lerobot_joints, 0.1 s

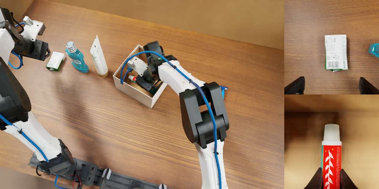R joints 36 135 102 -35 -16 -35, 405 96 25, 12 42 -90, 96 -29 -1, 19. L joints 38 105 82 -42 13 35, 368 493 143, 47 8 -88, 4 -100 -7, 66. Camera -17 -22 823, 41 11 -90, 27 -96 1
{"right_j1.pos": 36.3, "right_j2.pos": 135.5, "right_j3.pos": 101.7, "right_j4.pos": -35.4, "right_j5.pos": -15.9, "right_j6.pos": -34.5, "right_grip.pos": 19, "left_j1.pos": 37.7, "left_j2.pos": 105.0, "left_j3.pos": 82.1, "left_j4.pos": -41.8, "left_j5.pos": 13.1, "left_j6.pos": 35.3, "left_grip.pos": 68}

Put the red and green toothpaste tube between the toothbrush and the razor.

{"right_j1.pos": 36.5, "right_j2.pos": 131.6, "right_j3.pos": 107.9, "right_j4.pos": -40.3, "right_j5.pos": -15.2, "right_j6.pos": -34.1, "right_grip.pos": 6, "left_j1.pos": 37.7, "left_j2.pos": 105.0, "left_j3.pos": 82.1, "left_j4.pos": -41.8, "left_j5.pos": 13.1, "left_j6.pos": 35.3, "left_grip.pos": 68}
